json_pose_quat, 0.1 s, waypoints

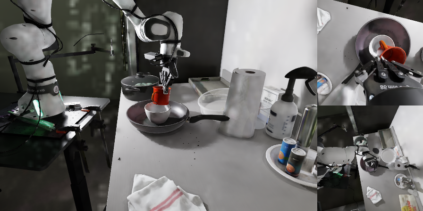R 533 135 163, -9 -16 -98, -54 84 -9, 7. Camera 671 -777 503, -17 90 -41, 98 18 -1
{"arm": {"position": [0.533, 0.135, 0.163], "rotation": [0.065, 0.278, -0.956, 0.064], "gripper": 0.007}}

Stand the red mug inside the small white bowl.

{"arm": {"position": [0.527, 0.117, 0.168], "rotation": [0.050, 0.287, -0.955, 0.051], "gripper": 0.000}}
